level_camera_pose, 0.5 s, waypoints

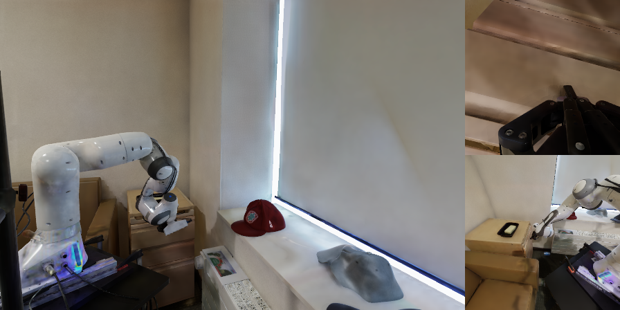R -391 654 1351, -20 82 54, -80 17 -57, 0. Camera 521, 0 12 99, 100 -2 0
R402664588480582554420517443000

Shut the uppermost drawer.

R402664590481582554419518444000
